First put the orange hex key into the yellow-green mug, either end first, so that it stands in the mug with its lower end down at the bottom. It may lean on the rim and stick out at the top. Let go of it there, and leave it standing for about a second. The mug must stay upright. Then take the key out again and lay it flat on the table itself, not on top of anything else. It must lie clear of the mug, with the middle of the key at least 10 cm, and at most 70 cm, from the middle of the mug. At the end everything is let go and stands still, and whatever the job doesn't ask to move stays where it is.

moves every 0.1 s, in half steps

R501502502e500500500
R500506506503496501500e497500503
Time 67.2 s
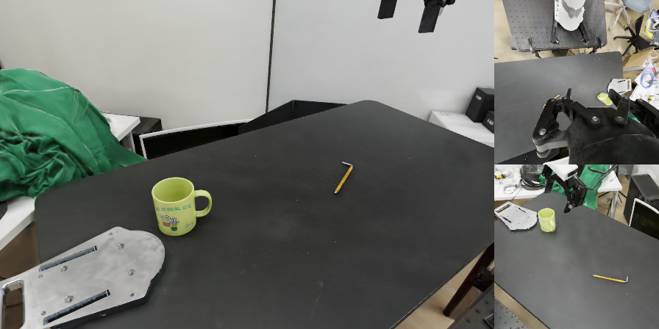C534 R556521366489594468411476461087e600441275

R500514513503490501500e494500508
R499524523506484504500e490500514
R501534534508476506500e486500521
R502544544510470505500e482500527
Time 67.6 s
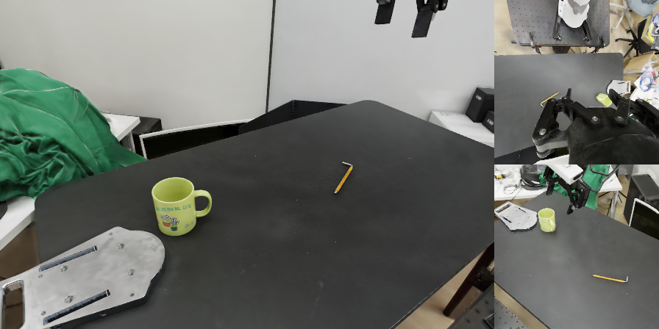C534 R556523369489594469415475453087e599441277

R504554551513464506500e479502532
R509560558515458506500e476502535
R512568563516452505500e473504540
R513572565516448505500e472504543
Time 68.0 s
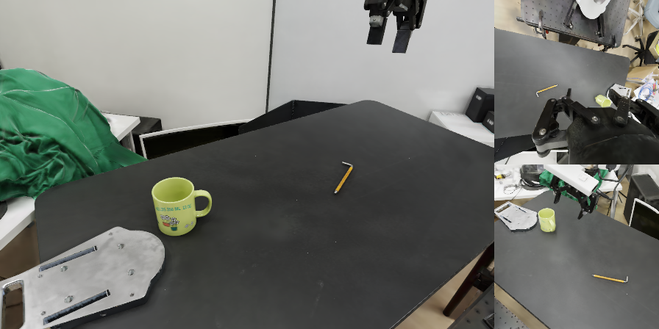C534 R556532376491596473428475436087e596441282

R514578567516444505500e471506547
R514582569516438505500e471508552
R517588570516434505500e471510554
R517592570516432505500e472512556
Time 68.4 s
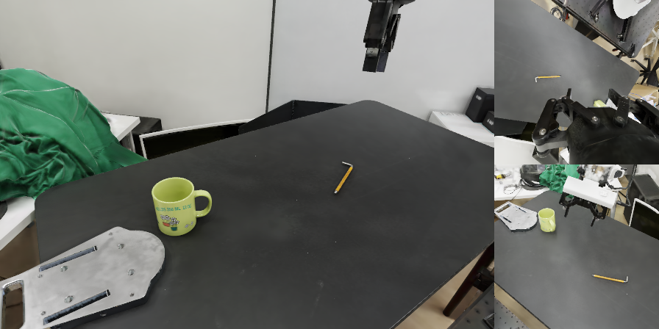C534 R557544385494597478451479415087e592442290

R519594570516428505500e475514557
R518596568516426505500e477518558
R519596565516424505500e480520559
R518596561515424506500e482522559
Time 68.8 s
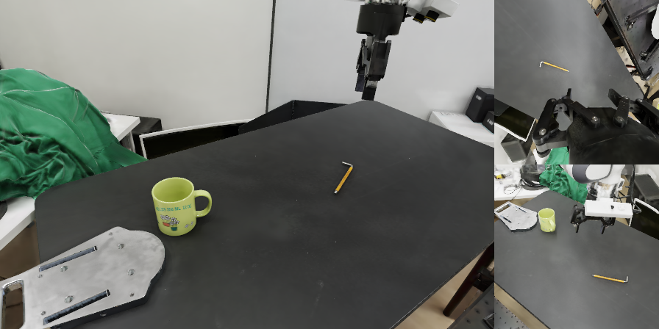C534 R559559394498599484486484402087e588445298

R519596557514424504500e484524560
R518596553514424504500e486524559
R516594549512424504500e488526559
R515592546512424504500e490528558
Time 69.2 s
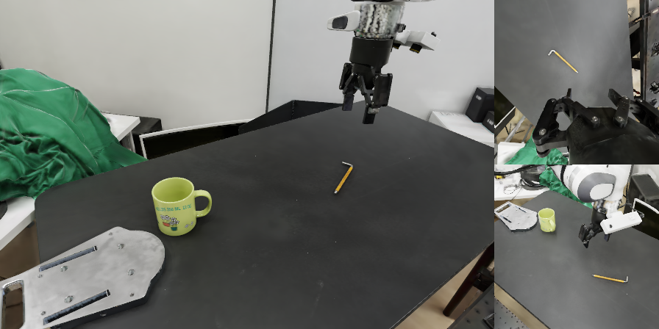C534 R561573401500599490523490403087e586449307

R516588541512426504500e493528555
R514584537509428503500e494528552
R513580532509432503500e497528549
R509574528509436503500e499528547
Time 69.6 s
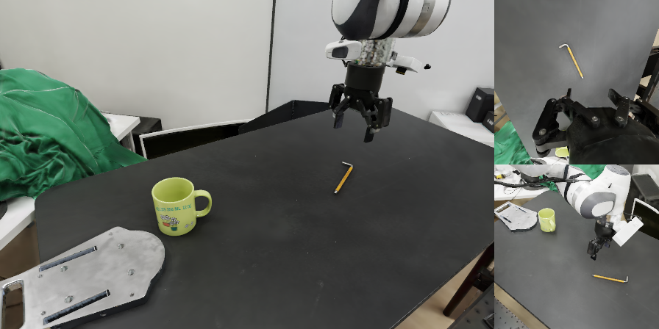C534 R563586406501600494556495417087e584453315

R508568525509442503500e501526542
R507560521508446504500e504524537
R506552519508452504500e504522532
R506544517507458502500e505518528
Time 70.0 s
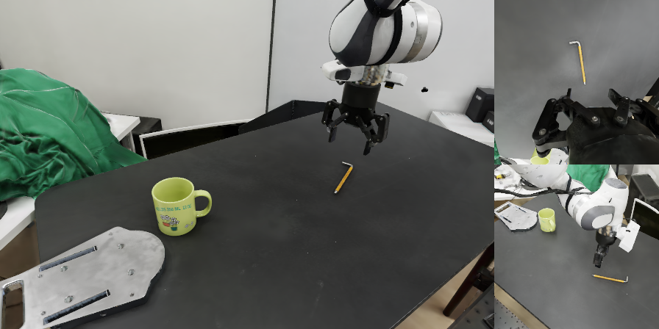C534 R563596408500600497575498434087e584456320

R506536513507464502500e506516523
R504528511505472503500e506512517
R503518508505480503500e506508511
R503508508504488501500e506504506
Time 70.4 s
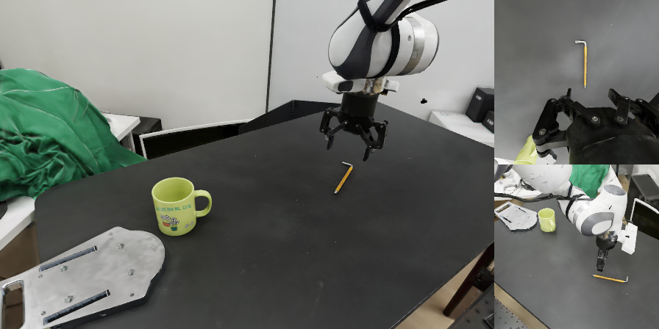C534 R564600409500600498583499444087e584458323

R502502506503492501500
R502498506503494501500
R504498505
R504498505
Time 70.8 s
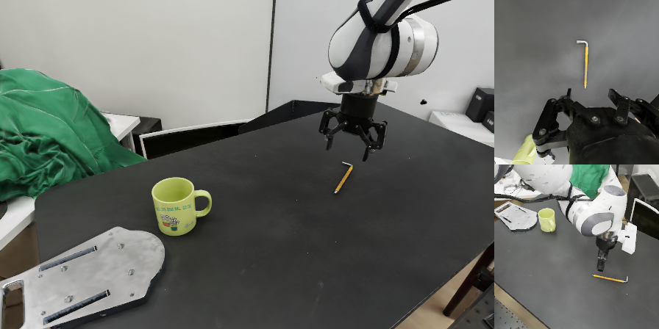C534 R563600409500600499584499445087e584459323

R504498505
hold
hold
hold
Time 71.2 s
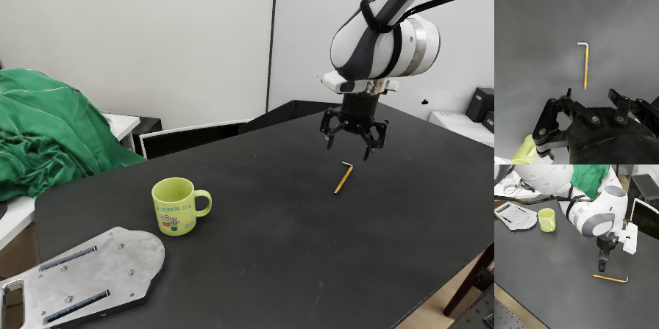C534 R564600410500600500584500446087e585459323

hold
hold
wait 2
R498528494500500500460
R496558489500500500460
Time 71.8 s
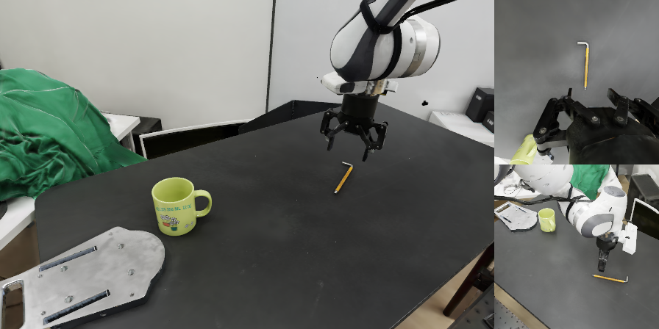C534 R564601410500600500584500446078e584459324

R496578487500500500460
R494572489500500500460
R494566494500502500462
R493556498500502500472
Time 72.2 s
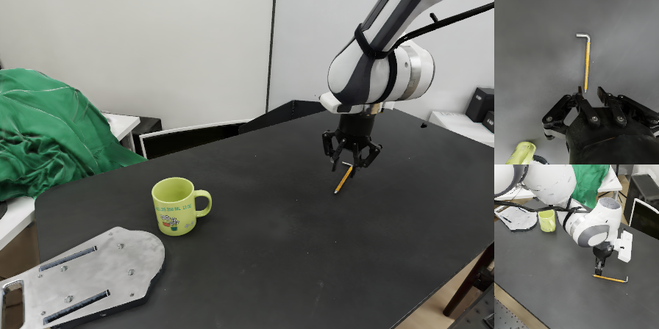C534 R563611407499600500585501447037e583463328

R493548498500502500482
R494542500499502498492
R492536501
R492530503
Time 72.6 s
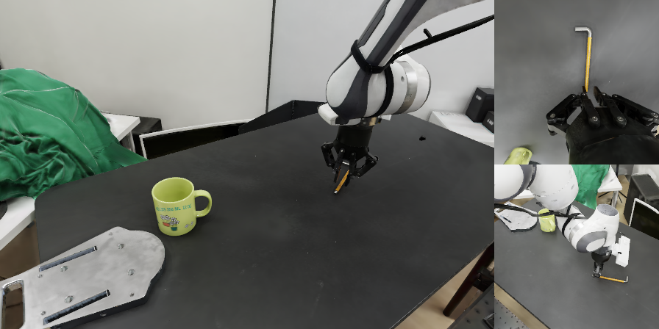C534 R563617406499600500585500447024e583466331

R493526504
R492524507
R492524507
R492524507
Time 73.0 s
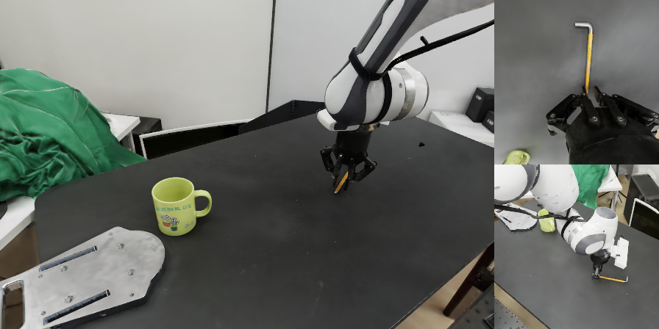C534 R563620405499600500585500447024e582467332

R492520509
R493514511
R494510513
R494506513
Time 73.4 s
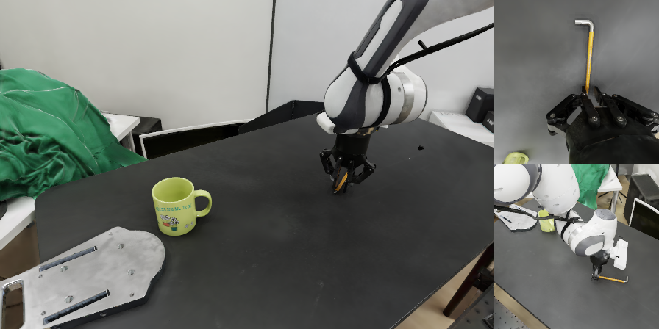C534 R563621405499600500585500447024e582468333

R496506512
R495506510
R496506508
R498506507
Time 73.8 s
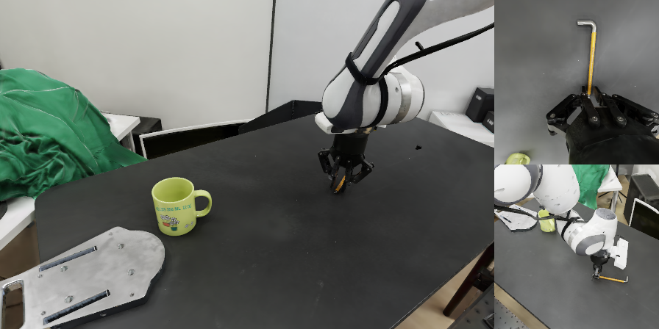C534 R562622406499600500585501447024e581469333

R501504504
R504500501
R504498499
R503496497
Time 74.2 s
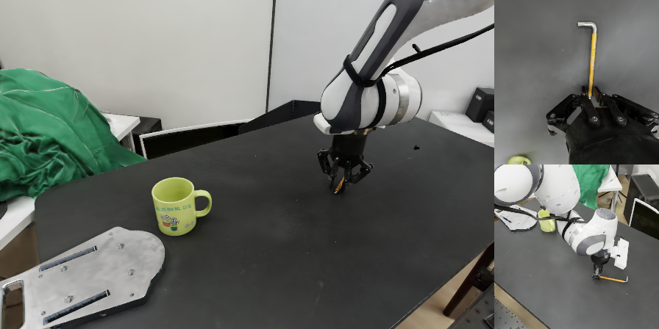C534 R562622407500600500584500446024e581469334

R501496497
R501496496
R501496496
R501496496
R501496496
R501496496
R501496497500500500475
R499496498500500500475
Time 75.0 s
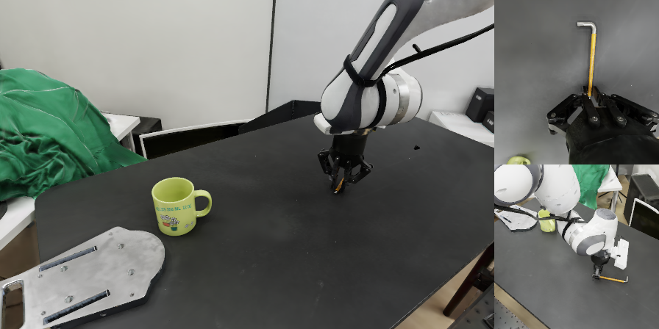C534 R562622406500600500584500446015e581469334

R499496498500500500479
R499496498500500500490
R501496497500500500492
R501496497500500500492
R501496497500500500492
hold
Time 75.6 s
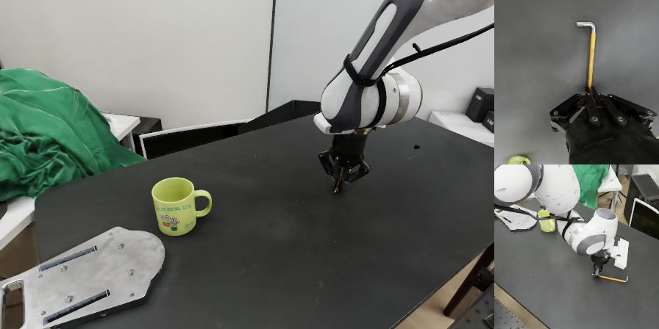C534 R562622407500600500584500446007e581469334

hold
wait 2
R501484497
R501464497
R500424500
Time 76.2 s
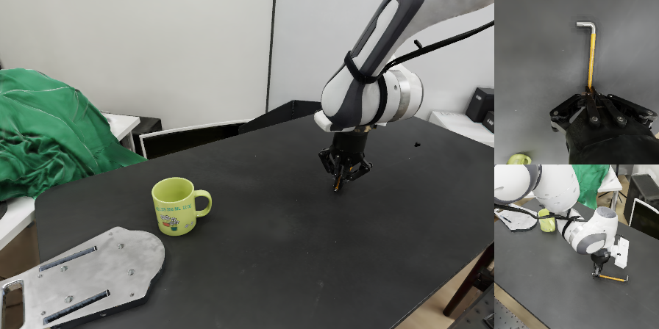C534 R562620406500600500584500446007e581467332

R500390500
R501406497
R502436493
R501474491
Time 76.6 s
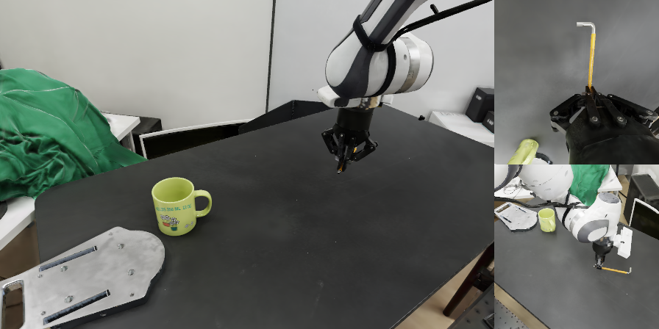C534 R562606407500600500584500446007e583461326

R501500491
R501510496
R500508500
R499506504
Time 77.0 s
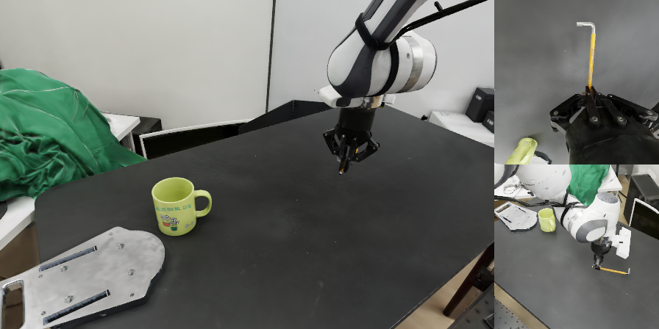C534 R562606405500600499584499446007e583460325

R498504507
R498504507
R498504507
R498504507
R498504507
R498504507
R492504507499502503492e500506506
R472502503494504506492e494508508
R439498495485510511492e487512513
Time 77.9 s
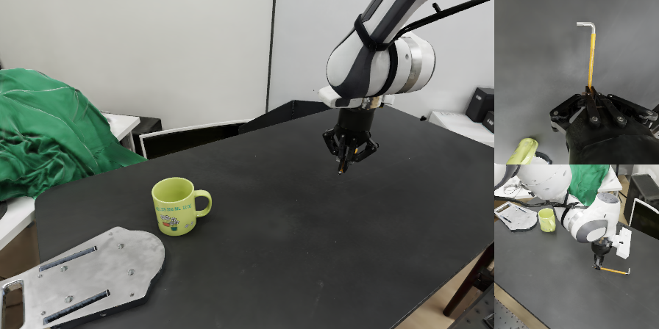C534 R561607406500600499584500445007e583460325

R397492481474516517492e480518515
R352480467461518523492e470524518
R307466452451520531492e463528521
R271448437443518538492e458534525
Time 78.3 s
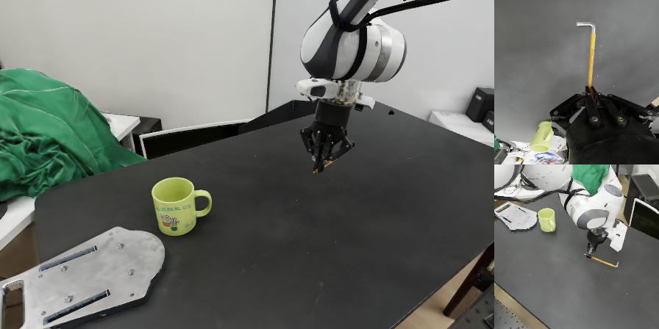C534 R541604400487598482578499437007e579463327

R243426423437514546492e454540526
R311440445454508534492e467532521
R307422438452504539492e467534521
R295398422447500543492e467536521
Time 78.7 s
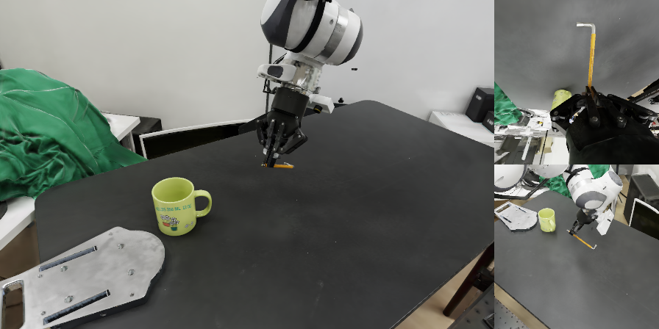C534 R510594389469586460575497434007e573466329

R273364405439496552492e463540523
R328392433456496540492e472532518
R341384434460492538493e472532516
R360382435460490538493e473530515
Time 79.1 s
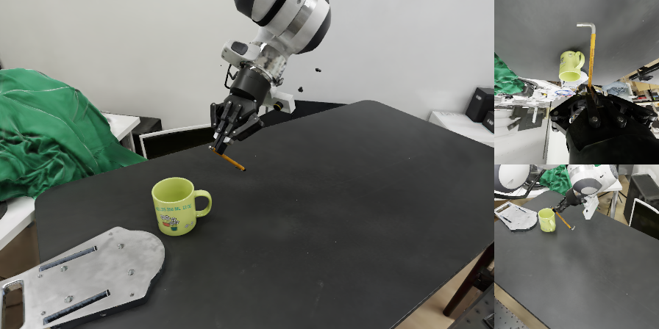C534 R483578377455567442577497436007e569470330

R374378436460490538493e477530514
R404402452470492531493e481524513
R441436473482494521493e489518510
R468462487488496515493
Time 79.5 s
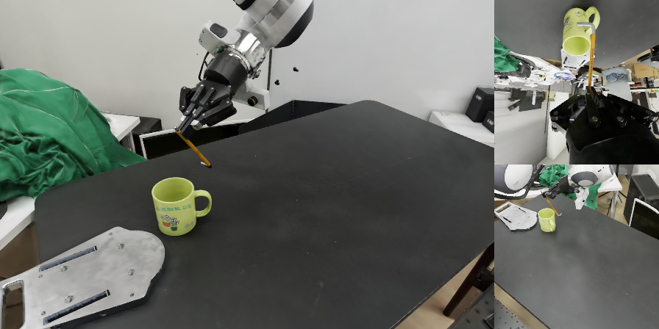C534 R471566371449554433579499439007e567472331

R483474493490498509493
R486478496492498509493
R488478496492498509493
R488476496492498509493
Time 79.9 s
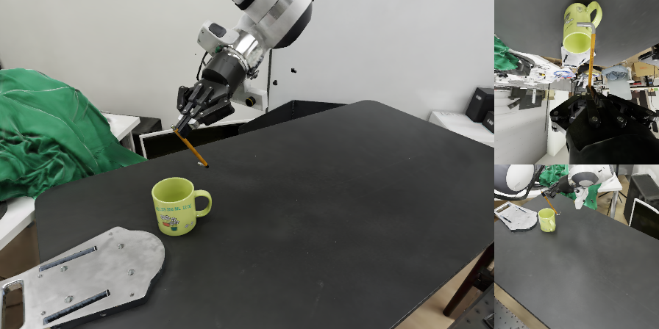C534 R470565370449552432579499439007e566473331

R491482497496498506493
R496488499
R497494499
hold
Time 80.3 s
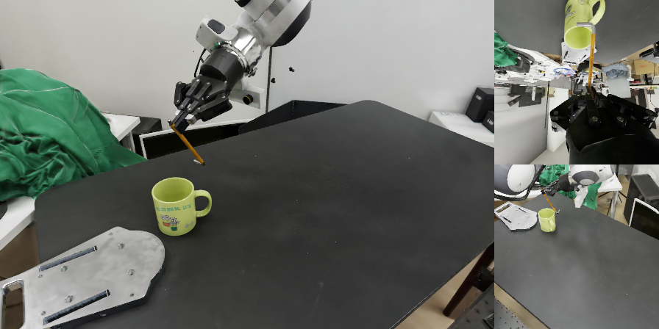C534 R469563370448550431580499440007e566473332

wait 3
R518500523
R533498544
R544496557
R539500548
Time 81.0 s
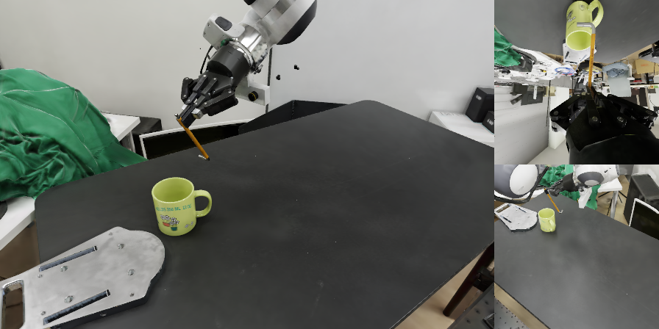C534 R472562375447549431579500439007e568475333

R537504541
R530508532
R526508527503494497493
R525508525503494497493
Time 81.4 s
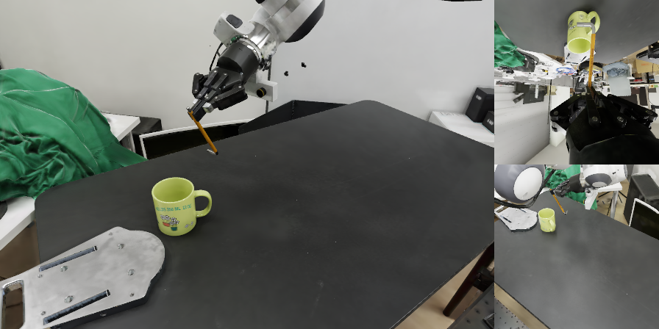C534 R476561380446548431579500438007e569477336

R523508524503496497493
R522508522503496497493
R521508520505496496493
R521508518505496496493
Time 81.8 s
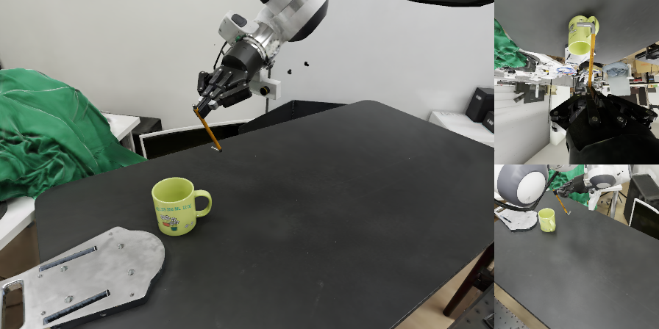C534 R478561383446547431579500438007e570478337

R521508518505496496493
R519508513505494496493
R515508508503494497493
R512510504503496497493
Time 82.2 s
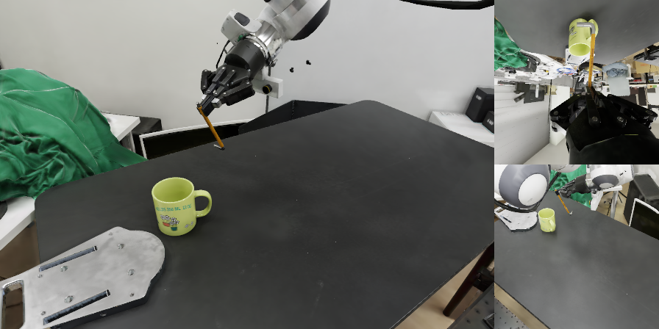C534 R479561385446547431579500438007e570479338

R509510503503496495493
R509510501504496494493
R509508501505496496493
R507506502503496497493
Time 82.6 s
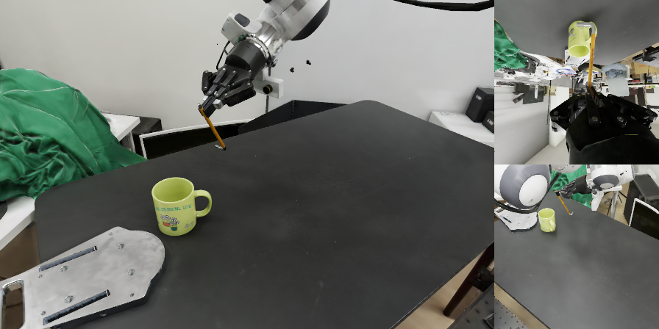C534 R480562385447549431579500439007e570480338

R504504501
hold
hold
hold
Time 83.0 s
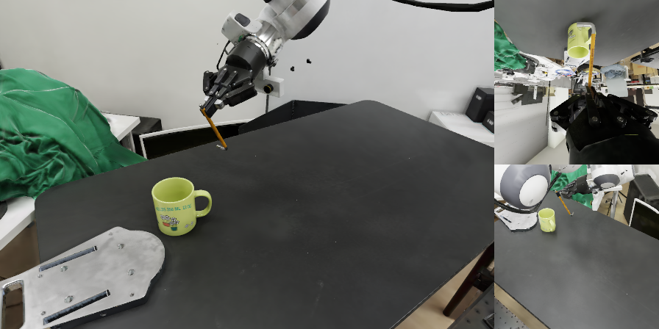C534 R480562385448549430580500440007e570480338

hold
hold
hold
hold
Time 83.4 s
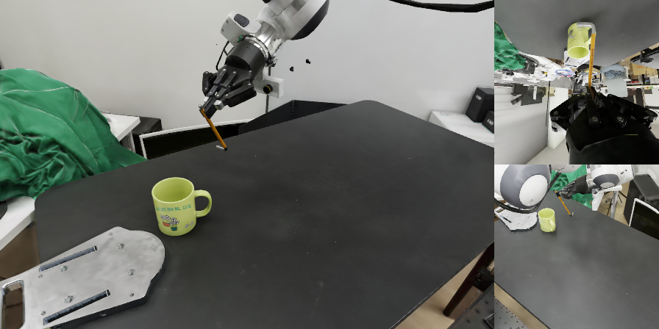C534 R480562385448550430580500440007e569480338

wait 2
R484500484
R466502467
R446504446
R431508432
R429508433500506500493
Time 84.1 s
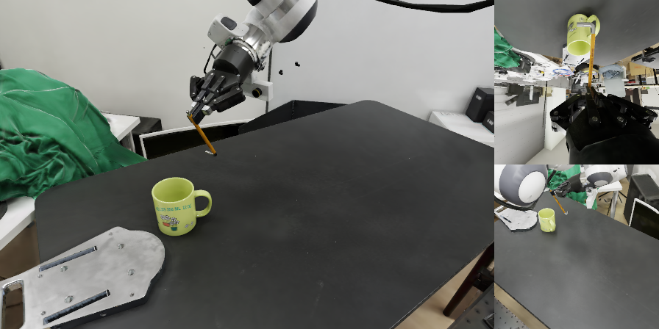C534 R473564378451549428582500443007e566480337

R431506430500508500493
R436504428500510500493
R440500427502512499493
R446512427501512497493
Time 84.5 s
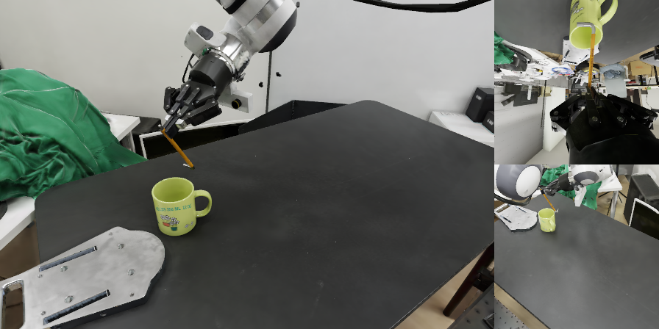C534 R463566369451549428583500444007e562479334

R450526426501510497493
R469522445499510498493
R482542464499510498493
R494560481500510500493
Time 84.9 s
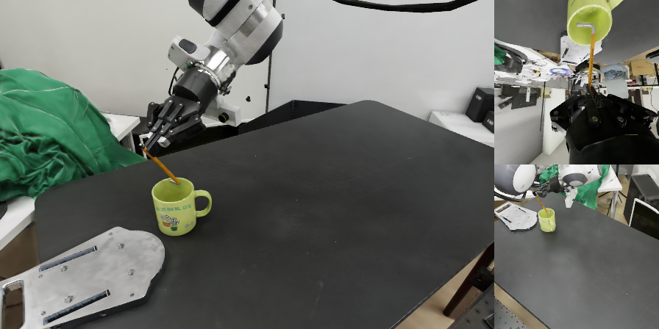C534 R458571361452550428583499444007e560478332

R497556491501510502493
R497564499501510502493
R497564505501510502493
R498560507501508502493
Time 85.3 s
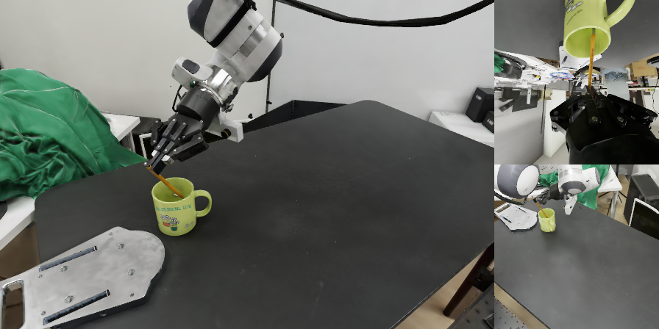C534 R459581360451550429582498443007e559481334

R499552509501508502493
R497538511501508504493
R494530513501508504493
R492524513501508504493
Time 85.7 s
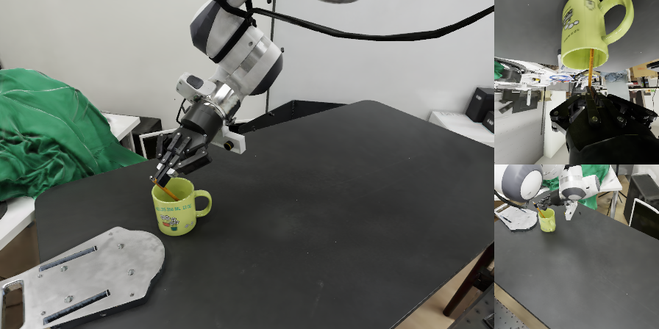C534 R460587360451550429582498443007e558484335

R492520513501508504493
R492520513501508504493
R492520513501508504493
R492520513501508502493
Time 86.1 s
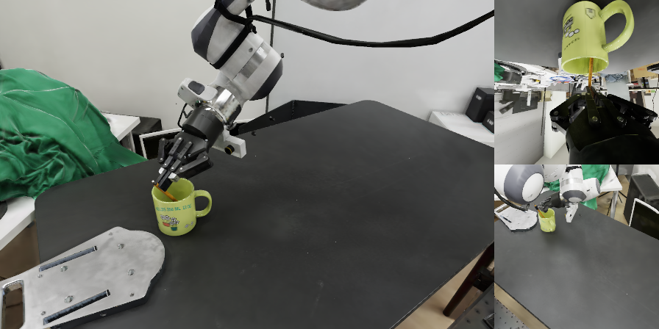C534 R460590361451550429582498442007e558486336

R492520513501508502493
R491514511501508502493
R491508511501506504493
R490504509501506504493
